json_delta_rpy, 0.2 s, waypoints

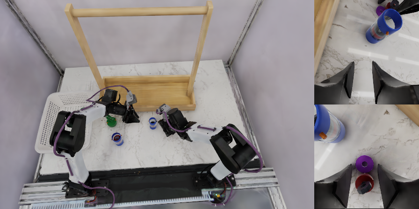R 290 -103 18, 53 41 -74, 61 -79 0, 45. L 340 59 56, -2 -89 -46, -93 -15 33, 30. Camera -105 -36 965, 50 -2 -87, -6 -100 -1

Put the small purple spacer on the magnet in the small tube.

{"right": {"position": {"x": 8.1, "y": 4.9, "z": -0.9}, "rotation": {"roll": 0.5, "pitch": -0.7, "yaw": 0.4}, "grip": 0.53}, "left": {"position": {"x": 0.0, "y": -0.1, "z": 0.0}, "grip": 0.36}}
